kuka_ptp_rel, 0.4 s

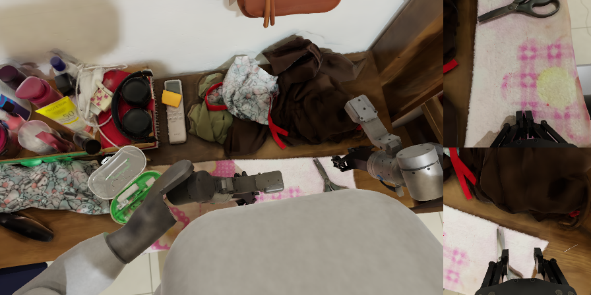R joints -28 73 -12 -133 87 43 -39, 264 -254 89, 34 12 -93, 32 -95 0, 36. L joints -8 31 57 -112 12 45 -45, 213 -42 22, 1 -58 -82, -100 -1 0, 5. Camera 118 54 896, 24 -3 -97, -12 -99 0

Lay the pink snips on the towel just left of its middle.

R: GRIP(36.2)
L: PTP_REL {A1 -0.45, A2 0.93, A3 -0.61, A4 -2.74, A5 -0.19, A6 2.09, A7 -1.35}
L: GRIP(54.1)
